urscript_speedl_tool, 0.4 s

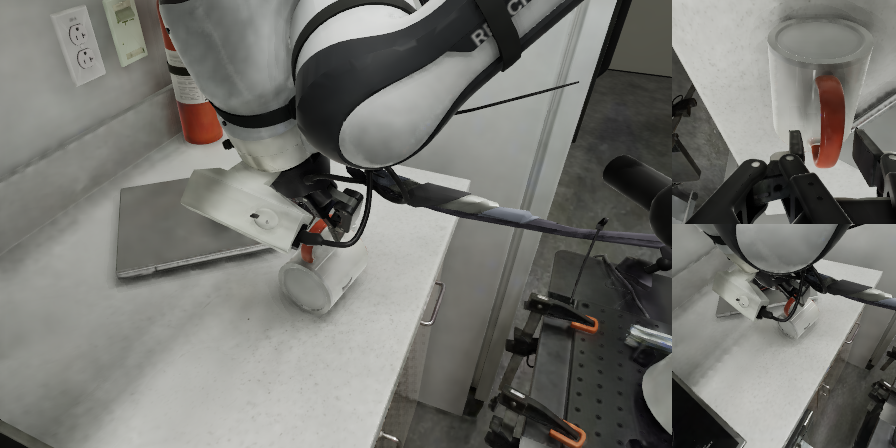R -16 369 477, 22 91 35, -84 -1 54, 38. Camera 667, 0 61 79, 100 0 0

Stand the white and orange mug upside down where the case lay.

speedl(in_tool([-0.001, -0.002, 0.000, 0.01, 0.01, 0.00]), a=5)
rq_move(138)
